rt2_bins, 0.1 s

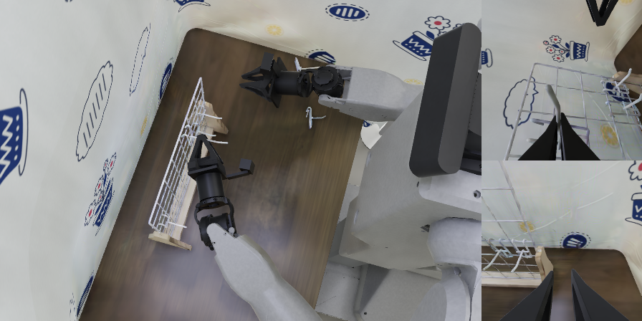R 444 -223 271, 93 6 -38, 4 -100 -4, 20. L 493 -34 329, 45 -89 -6, -19 -3 -98, 3. Camera 311 264 1431, 7 -24 -97, -96 -28 0

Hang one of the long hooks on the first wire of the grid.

0 128 128 128 128 128 128 199 129 128 126 128 128 128 255
